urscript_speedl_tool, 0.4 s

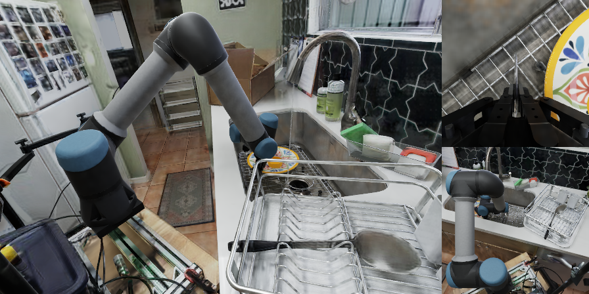R 94 628 864, -17 98 12, 57 0 82, 4. Camera 692, -6 47 88, 99 13 0

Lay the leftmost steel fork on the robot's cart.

speedl(in_tool([-0.018, 0.016, -0.031, 0.00, 0.00, 0.00]), a=5)
rq_move(255)
